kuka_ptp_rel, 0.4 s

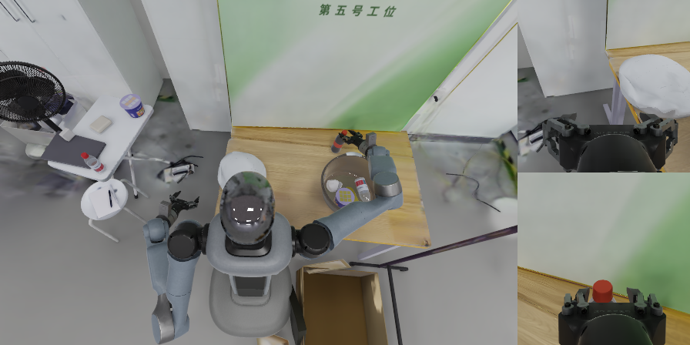R joints -151 -31 79 47 104 10 -33, 714 -525 171, 83 31 -47, 35 -94 1, 62. L joints 108 -80 -73 -135 -15 34 44, 305 328 143, 79 -23 -57, -26 -96 2, 103. Camera -176 -24 1310, 47 0 -88, 3 -100 2

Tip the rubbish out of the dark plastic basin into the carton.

R: PTP_REL {A1 12.35, A2 14.76, A3 -2.60, A4 16.22, A5 -12.39, A6 -2.51, A7 3.17}
R: GRIP(62.3)
